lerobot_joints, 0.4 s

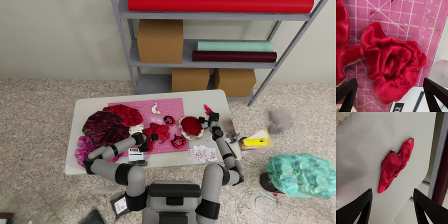R joints -12 38 -21 -90 -48 16 -27, 602 -298 46, 77 -4 -64, 64 -4 77, 53. L joints -43 56 -68 -112 7 51 -42, 369 190 29, 0 -10 -99, -97 -24 3, 85. Camera -91 24 1344, 49 1 -87, 2 -100 0
{"right_j1.pos": -12.1, "right_j2.pos": 38.1, "right_j3.pos": -20.5, "right_j4.pos": -90.0, "right_j5.pos": -47.9, "right_j6.pos": 16.4, "right_j7.pos": -27.0, "right_grip.pos": 59, "left_j1.pos": -42.6, "left_j2.pos": 56.5, "left_j3.pos": -67.8, "left_j4.pos": -111.8, "left_j5.pos": 7.2, "left_j6.pos": 51.1, "left_j7.pos": -42.3, "left_grip.pos": 94}

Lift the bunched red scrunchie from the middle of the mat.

{"right_j1.pos": -10.8, "right_j2.pos": 43.2, "right_j3.pos": -20.8, "right_j4.pos": -98.7, "right_j5.pos": -45.6, "right_j6.pos": 20.7, "right_j7.pos": -30.2, "right_grip.pos": 60, "left_j1.pos": -41.5, "left_j2.pos": 55.8, "left_j3.pos": -67.8, "left_j4.pos": -110.4, "left_j5.pos": 6.7, "left_j6.pos": 50.5, "left_j7.pos": -42.7, "left_grip.pos": 93}
